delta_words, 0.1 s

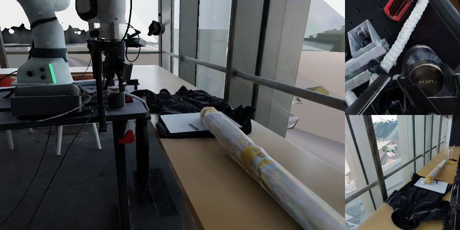R -200 178 810, -1 100 0, 83 1 -56, 47. Camera 357, 0 32 95, 100 -1 0

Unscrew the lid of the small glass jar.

R right 3 down 7 away 3 tipaway 0 close 40
